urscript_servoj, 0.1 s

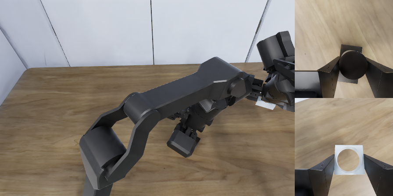R joints 13 79 69 -52 20 33, 332 -231 108, 52 -23 -82, -42 -91 0, 41. L joints -52 113 102 -86 -18 -116, 254 6 56, 17 28 -94, 89 -46 3, 33. Camera -62 65 551, 67 8 -74, 4 -100 -6
servoj([0.2342, 1.3723, 1.2038, -0.9078, 0.3566, 0.5749]) # right
rq_move(133) # right
servoj([-0.9149, 1.9736, 1.7791, -1.4980, -0.3154, -2.0285]) # left
rq_move(158) # left

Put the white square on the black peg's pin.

rq_move(255) # right
servoj([-0.9112, 1.9815, 1.7749, -1.4976, -0.3128, -2.0238]) # left
rq_move(255) # left
